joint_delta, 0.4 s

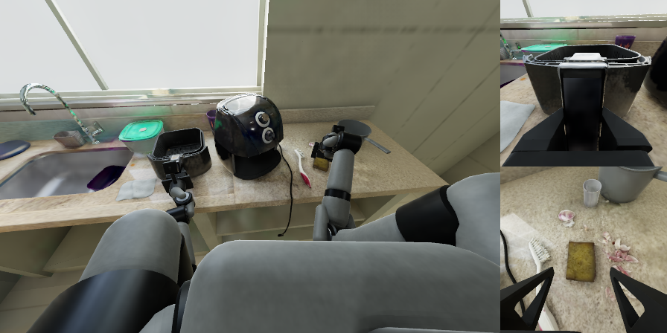R joints -1 -11 13 -118 -6 78 8, 591 -278 80, 62 -24 -75, -35 -93 0, 89. L joints 29 3 21 -122 5 11 -5, 519 368 45, 95 29 -14, 29 -96 -1, 29. Torso joints 709. Base. Camera 62 62 545, 70 0 -71, 1 -100 1

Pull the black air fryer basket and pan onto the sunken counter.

R508493508555495442499499 L518503501484505542487547 B500500500
